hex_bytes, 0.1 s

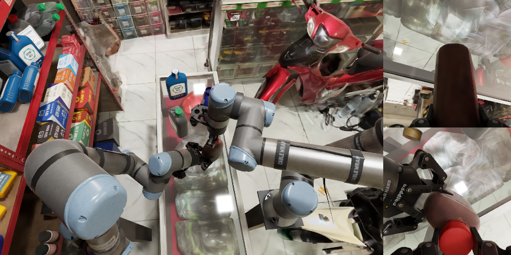R 78 823 385, 0 100 0, 42 0 91, 39. L 56 935 371, 60 69 40, -56 0 83, 50. Camera 1025, -2 88 48, 100 2 0

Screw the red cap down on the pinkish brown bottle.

8047FD7F88067FC877FF5800800800800800800E01
